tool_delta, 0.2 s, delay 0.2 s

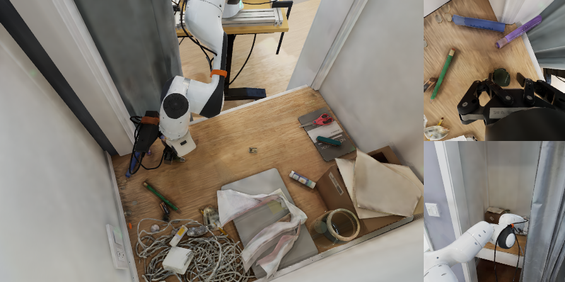R -157 975 449, -16 98 5, 15 -3 99, 71. Camera 993, 0 89 45, 100 0 0

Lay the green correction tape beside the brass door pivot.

R495494503502496501456
